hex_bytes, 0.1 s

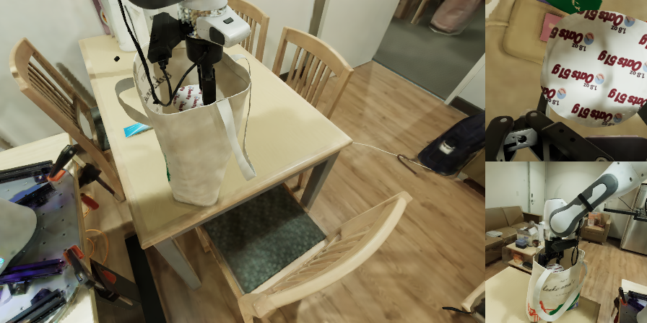R -85 360 477, -8 100 2, -19 -4 98, 86. Camera 605, 0 78 62, 100 -1 0

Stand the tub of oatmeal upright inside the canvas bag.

7F481086E7F27FB845799
